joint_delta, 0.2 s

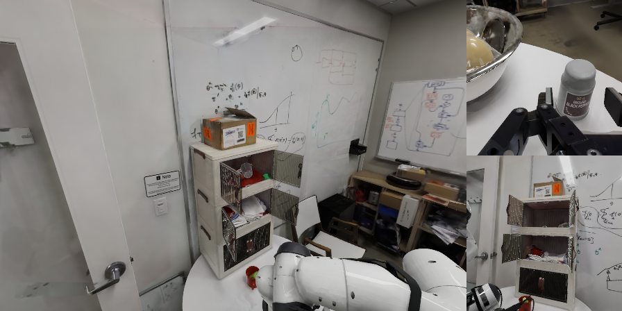R joints 40 98 -28 -96 -17 139 -25, 347 -179 48, -24 -87 -43, -96 27 0, 56. Camera -21 505 1105, 84 -44 -31, -47 -88 -2

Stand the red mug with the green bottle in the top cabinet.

R547415496421427512519499
